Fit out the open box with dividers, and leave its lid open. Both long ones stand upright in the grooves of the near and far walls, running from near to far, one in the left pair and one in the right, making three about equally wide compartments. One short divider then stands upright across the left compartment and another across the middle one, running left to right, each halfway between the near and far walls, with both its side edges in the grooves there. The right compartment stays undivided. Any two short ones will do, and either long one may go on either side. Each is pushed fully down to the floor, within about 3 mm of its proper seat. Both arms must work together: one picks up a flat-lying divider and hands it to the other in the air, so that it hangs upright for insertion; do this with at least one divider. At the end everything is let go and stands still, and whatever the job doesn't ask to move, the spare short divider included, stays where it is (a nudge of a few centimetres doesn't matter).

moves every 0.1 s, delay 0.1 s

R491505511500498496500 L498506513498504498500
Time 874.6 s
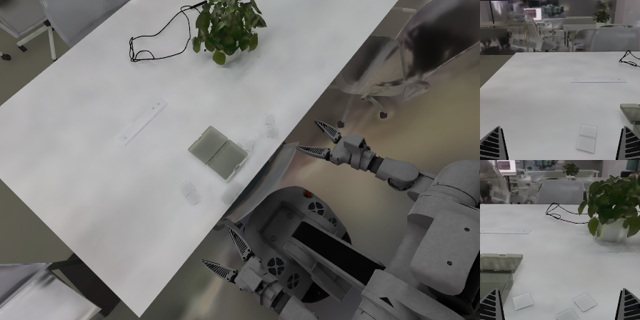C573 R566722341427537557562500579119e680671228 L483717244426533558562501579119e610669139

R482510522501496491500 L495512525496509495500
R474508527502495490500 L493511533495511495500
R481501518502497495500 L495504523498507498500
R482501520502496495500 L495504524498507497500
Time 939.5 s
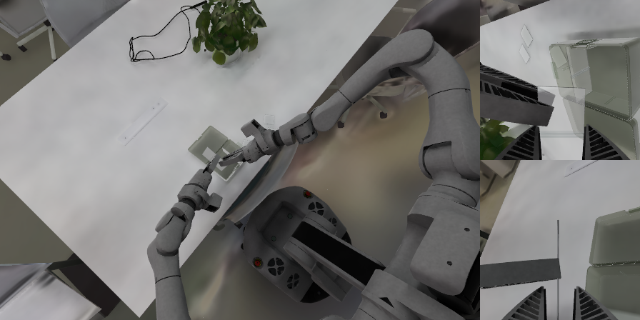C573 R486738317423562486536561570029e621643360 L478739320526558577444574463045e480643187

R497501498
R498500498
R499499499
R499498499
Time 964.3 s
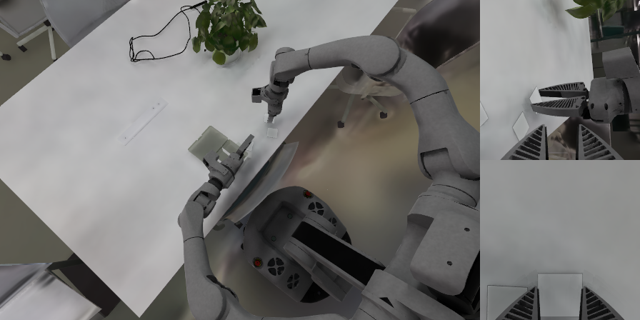C573 R539768381500600501511499599043e599640356 L516740345551530581526405518031e485666210

R498464497499496502500
R494473493498490504500
R493483490498485505500e517491504
R490489485498484506500e519494504
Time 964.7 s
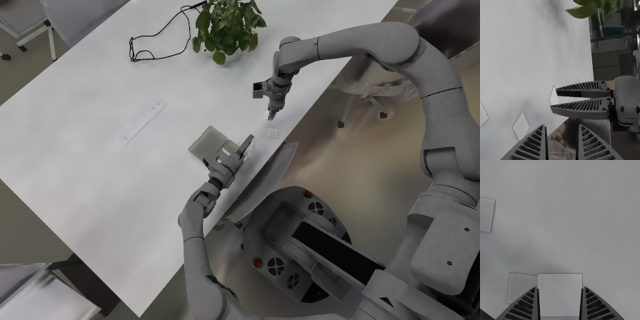C573 R538757379497600499501501600043e604632358 L516740345551530581526405518031e485666210

R489490483497484507500
R489489484497484507500
R490489484498484507500
R490490484499483508500
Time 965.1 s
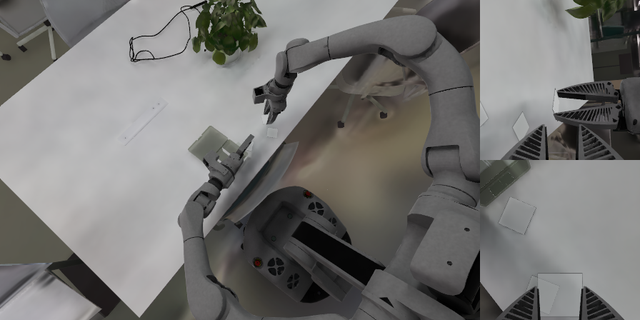C573 R534753372489599493478504598043e610630359 L516740345551530581526405518031e485666210

R490490484499483508500
R490489483498484508500
R490489483499484508500
R491490484500484509500e520503501
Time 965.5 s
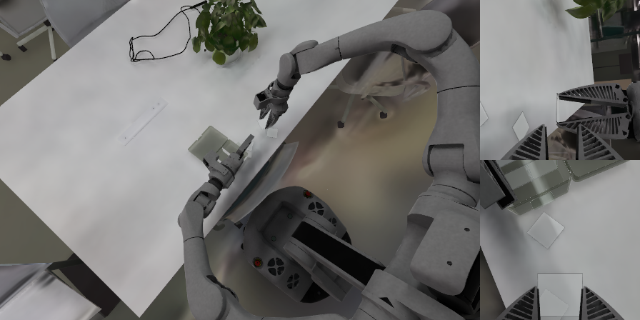C573 R530750365481597488456503590043e617628360 L516740345551530581526405518031e485666210

R490490483500484509500e519505501
R493493489499491505500 L508504512
R497496496499497502500 L514507522
R498498501 L516509524
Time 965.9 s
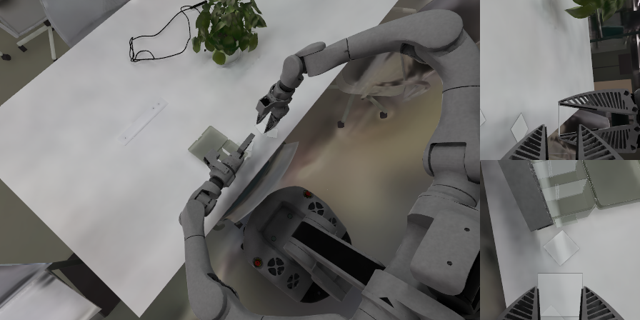C573 R528747359475595483442499581043e622629360 L517741348551529581526405518031e485667212

R499499502 L513508519
R499499502 L510507515
R499499502 L508506512
L507505510
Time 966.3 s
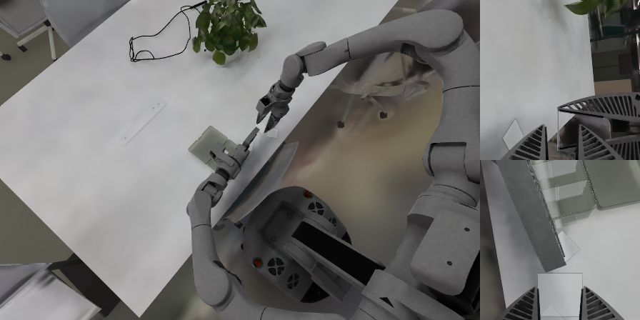C573 R528747360474595483442499581043e622629360 L522743355552529581526405518031e488669219

L506505509
L505505507
L504504506
L503504505
